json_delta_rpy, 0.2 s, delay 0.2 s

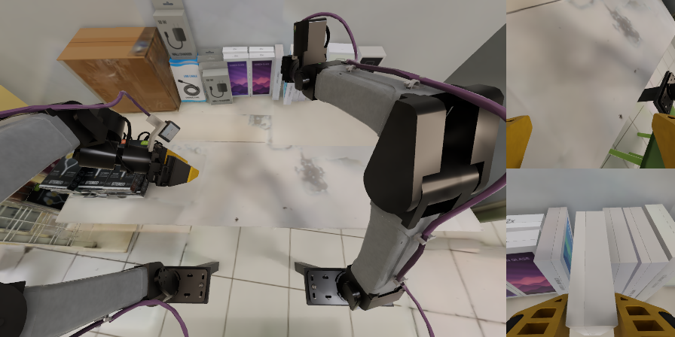R 612 -121 181, 89 -4 -46, -5 -100 -1, 27. L 269 175 149, 14 -76 -63, -56 -59 58, 92. Camera 84 3 525, 43 2 -90, 1 -100 -2

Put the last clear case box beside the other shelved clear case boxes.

{"right": {"position": {"x": -0.1, "y": 0.0, "z": -0.1}, "grip": 0.00}, "left": {"grip": 1.00}}
